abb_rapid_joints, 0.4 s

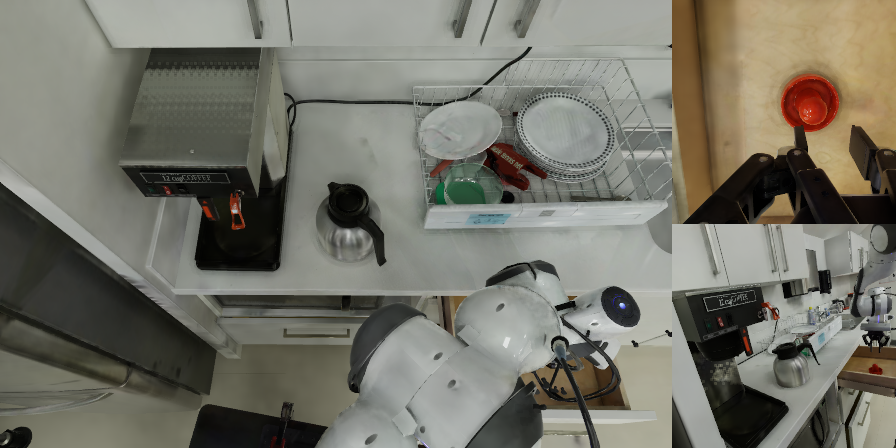R joints -19 41 -28 -108 32 143 13, 444 -443 -9, 4 3 -100, 99 16 4, 38. Camera 168 -31 1023, 45 8 -89, 15 -99 -1
MoveAbsJ [-18.9,41.1,-27.6,-107.8,32.1,143.1,13.1], vmax, fine, tool0;
g_MoveTo 38.0;

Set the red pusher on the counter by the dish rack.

MoveAbsJ [-18.1,45.6,-28.6,-103.2,31.1,142.2,16.0], vmax, fine, tool0;
g_MoveTo 38.1;
